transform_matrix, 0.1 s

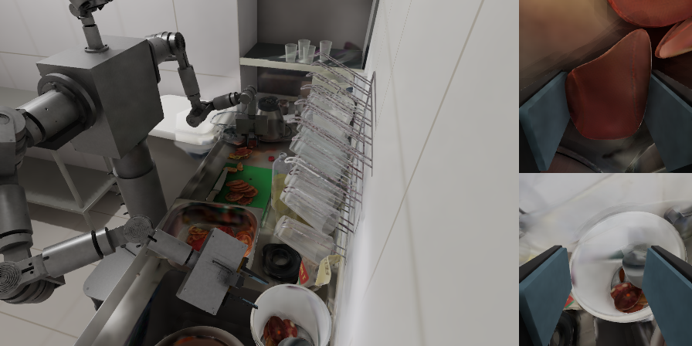R 620 -443 264, 85 6 -53, -18 -90 -41, 45. L 334 478 16, 1 1 -100, -98 -18 -1, 45. Camera 726 -793 888, -21 75 -63, 96 27 0
right matrix: 0.498 -0.184 0.848 0.620 -0.440 -0.896 0.065 -0.443 0.747 -0.405 -0.527 0.264; gripper: 0.045
left matrix: 0.180 -0.984 0.005 0.334 -0.984 -0.180 0.009 0.478 -0.008 -0.007 -1.000 0.016; gripper: 0.045

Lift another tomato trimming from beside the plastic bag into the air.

right matrix: 0.498 -0.184 0.848 0.620 -0.440 -0.896 0.064 -0.443 0.747 -0.405 -0.527 0.264; gripper: 0.046
left matrix: 0.177 -0.984 0.002 0.334 -0.984 -0.177 0.007 0.478 -0.007 -0.004 -1.000 0.038; gripper: 0.032
